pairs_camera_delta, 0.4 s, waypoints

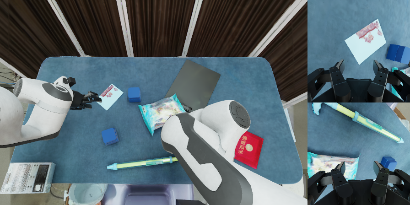R 67 119 667, -41 28 87, -80 35 -49, 61. L -294 4 819, 42 15 89, 83 -45 -32, 61. Camera 831, 1 -38 -92

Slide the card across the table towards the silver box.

R: position x=-33 y=+5 z=+41 rotation rx=-2.5 ry=+1.4 rz=+13.3 grip=-6 | L: position x=+62 y=-57 z=+21 rotation rx=+2.3 ry=+6.1 rz=-7.4 grip=-8
